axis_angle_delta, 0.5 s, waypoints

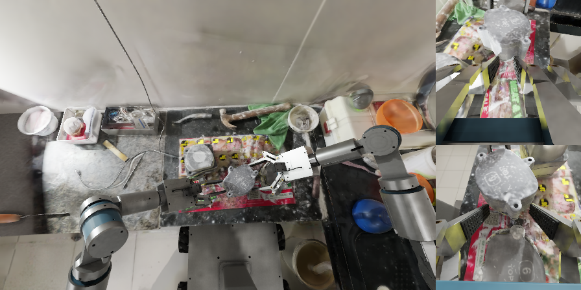R 490 -30 55, -7 61 -79, 99 11 -1, 77. L 459 84 60, 19 -70 -69, -97 -26 0, 29. Camera 390 92 683, 34 -1 -94, -2 -100 0

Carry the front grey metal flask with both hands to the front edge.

right position: -1.1 2.8 0.7; rotation: 0.91 0.22 -0.35 2.8; gripper: 7.5
left position: -0.8 2.2 0.7; rotation: -0.57 0.02 -0.82 1.8; gripper: 2.8
